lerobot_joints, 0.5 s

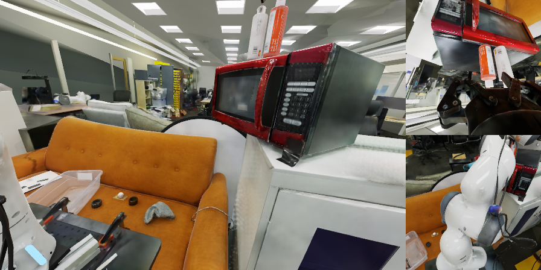R joints -15 -1 -43 -78 20 118 -28, 404 -544 1059, 59 -40 -70, 56 83 0, 76. Camera -120 -463 817, 92 18 -34, 22 -97 7
{"j1.pos": -15.4, "j2.pos": -0.7, "j3.pos": -43.2, "j4.pos": -77.9, "j5.pos": 19.7, "j6.pos": 118.3, "j7.pos": -28.4, "grip.pos": 88}

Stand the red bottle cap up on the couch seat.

{"j1.pos": -22.4, "j2.pos": 7.1, "j3.pos": -48.4, "j4.pos": -73.9, "j5.pos": 49.8, "j6.pos": 107.5, "j7.pos": -60.1, "grip.pos": 88}
